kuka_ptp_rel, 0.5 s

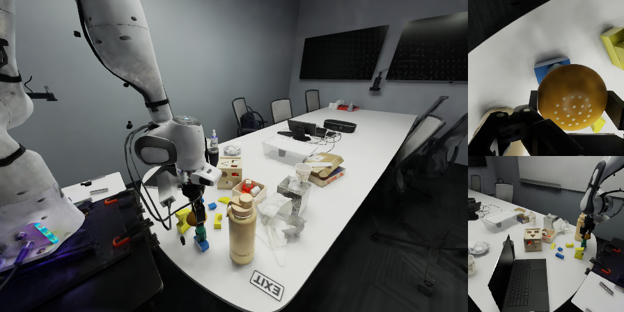R joints -15 24 -5 -152 16 174 -24, 356 -158 137, -2 2 -100, 24 97 1, 71. Camera 189 -573 584, 57 69 -44, 77 -64 -1

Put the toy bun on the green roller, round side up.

PTP_REL {A1 0.05, A2 -0.07, A3 -0.07, A4 0.08, A5 -0.13, A6 -0.10, A7 0.11}
GRIP(36.6)
